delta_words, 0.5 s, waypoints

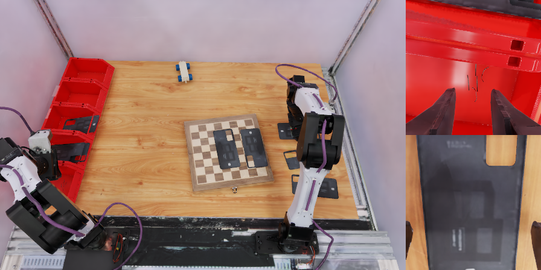R 381 963 575, 50 87 2, 0 2 -100, 92. L -488 914 360, -2 88 48, 100 -3 8, 26. Camera 992, 1 87 49, 100 -1 0

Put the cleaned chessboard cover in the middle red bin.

R open 1 L right 75 up 54 away 10 tipaway 2 tipleft 1 open 65
